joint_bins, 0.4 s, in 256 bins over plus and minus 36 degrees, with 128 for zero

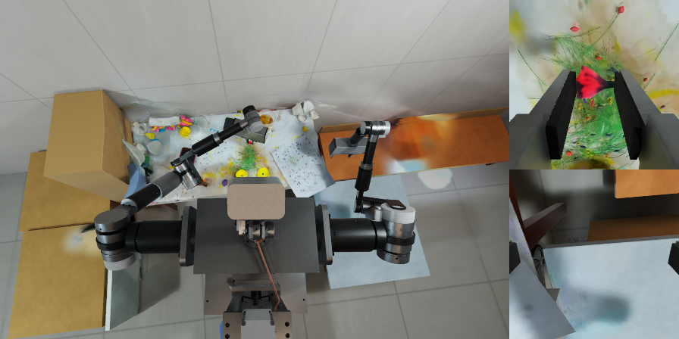R joints 119 -74 -85 -105 15 135 -3, 388 -413 75, -1 -1 -100, 2 -100 1, 82. L joints -127 -105 151 -81 -27 110 -50, 466 18 73, 0 0 -100, -32 -95 0, 20. Camera -40 8 1227, 30 -1 -95, -1 -100 0

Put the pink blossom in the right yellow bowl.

128 128 128 128 128 128 128 255 179 106 172 88 160 154 84 52
